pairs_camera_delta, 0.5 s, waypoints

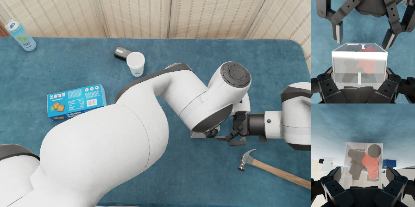R 223 76 823, -87 4 49, -12 95 -30, 85. L 174 60 798, 0 38 93, 1 93 -38, 76. Camera 865, 0 -38 -93

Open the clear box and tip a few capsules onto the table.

R: position x=+0 y=-21 z=+8 rotation rx=+0.0 ry=+2.0 rz=+0.4 grip=+1 | L: position x=+0 y=-1 z=+1 grip=-40
